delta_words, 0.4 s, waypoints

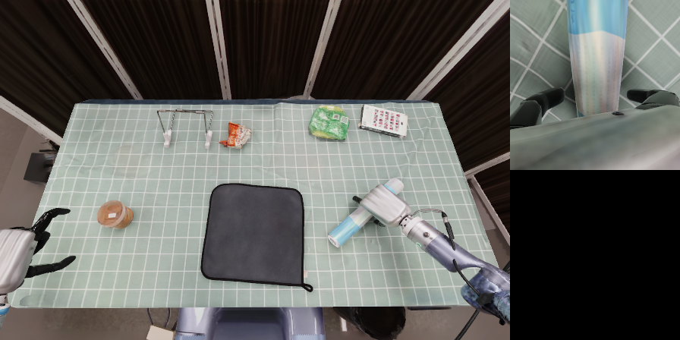R 342 726 159, 0 100 0, -62 0 78, 64, tips 3 90 124, -5 143 138, -12 84 79, -28 86 69, -45 90 61. L -406 533 64, 42 80 44, -3 -47 88, 93, tips -3 75 136, 8 154 142, 15 85 83, 32 86 77, 51 89 73. Camera 751, 0 93 38, 100 0 0

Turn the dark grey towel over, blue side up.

R right 1 up 4 away 2 tipaway 0 open 7t500501499 L right 3 down 1 away 1
